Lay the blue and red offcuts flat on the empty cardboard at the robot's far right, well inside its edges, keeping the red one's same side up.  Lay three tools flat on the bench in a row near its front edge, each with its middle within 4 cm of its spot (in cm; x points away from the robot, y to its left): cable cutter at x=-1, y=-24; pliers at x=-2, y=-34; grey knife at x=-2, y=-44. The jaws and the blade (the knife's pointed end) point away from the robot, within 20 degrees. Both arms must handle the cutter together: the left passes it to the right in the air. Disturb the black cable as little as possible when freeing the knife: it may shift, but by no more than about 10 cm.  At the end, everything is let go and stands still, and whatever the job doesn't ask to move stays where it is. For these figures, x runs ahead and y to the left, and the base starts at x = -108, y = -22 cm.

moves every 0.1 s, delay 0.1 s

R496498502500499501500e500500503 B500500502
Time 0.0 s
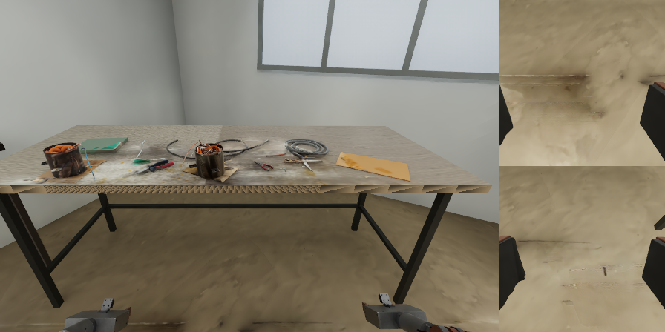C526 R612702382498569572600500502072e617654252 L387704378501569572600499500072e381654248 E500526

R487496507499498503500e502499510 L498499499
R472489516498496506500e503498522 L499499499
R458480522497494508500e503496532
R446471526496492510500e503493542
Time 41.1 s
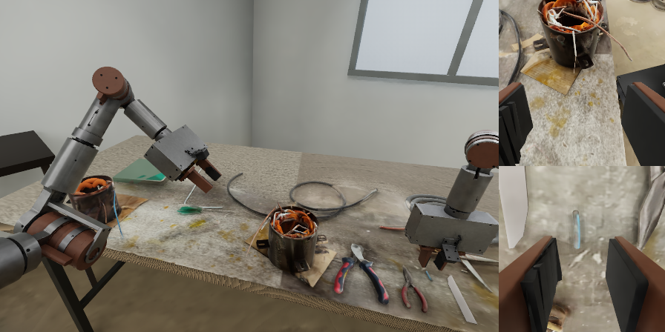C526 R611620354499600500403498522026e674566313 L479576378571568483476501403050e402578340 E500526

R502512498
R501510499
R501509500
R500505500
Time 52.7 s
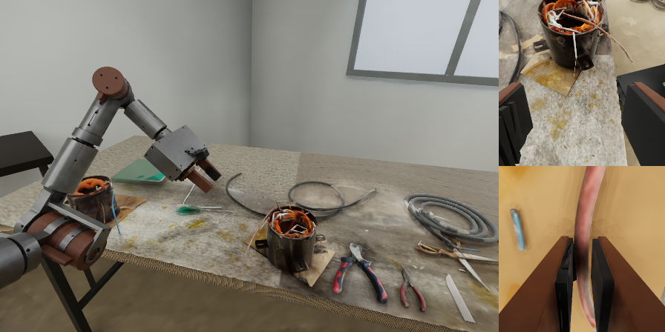C526 R717621347500600500569500573009e695556274 L479576378571568483476501403050e402578340 E500526

R500508499
R500502499
hold
hold
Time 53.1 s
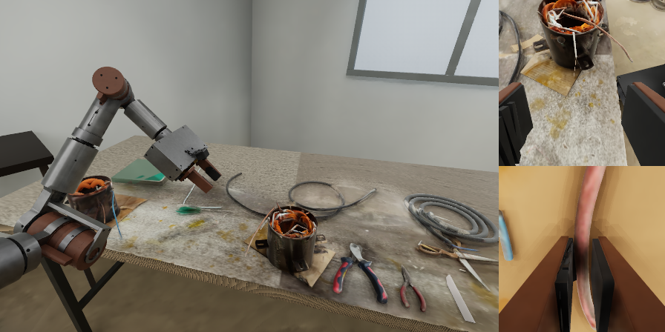C526 R717623347500600500568500573009e695557274 L479576378571568483476501403050e402578340 E500526

R500500500500500500528
R500499500500500500528
R500485500500500500513
R500472500
R500461502
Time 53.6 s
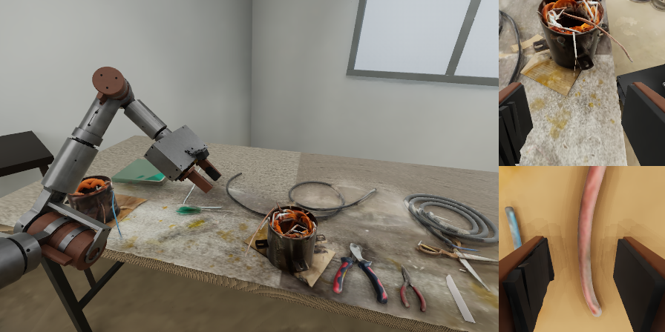C526 R717617346500600499569501573036e694556275 L479576378571568483476501403050e402578340 E500526

R500454502
R499460503
R499469503
R499484502
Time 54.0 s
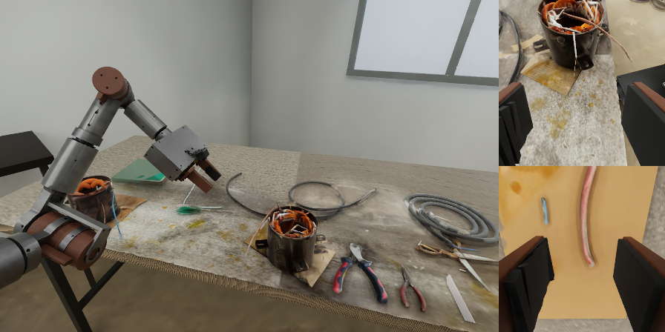C526 R718601346500600499569500572036e694556278 L479576378571568483476500403050e402578340 E500526

R499496502
hold
hold
hold
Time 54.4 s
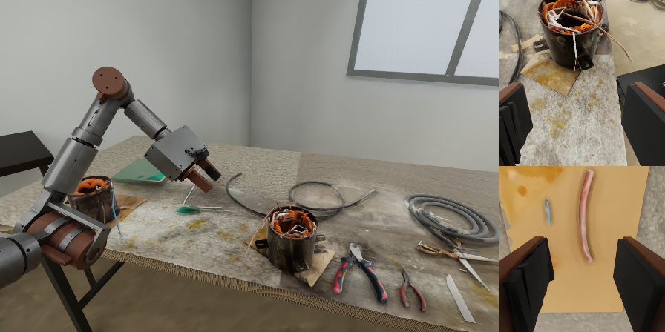C526 R718600346500600500569500572036e693556279 L479576378571568483476501403050e402578340 E500526

hold
hold
hold
hold
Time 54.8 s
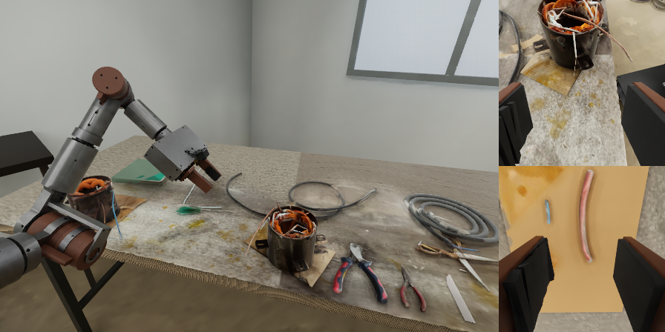C526 R718600346500600500569500572036e693556279 L479576378571568483476501403050e402578340 E500526

hold
hold
hold
hold
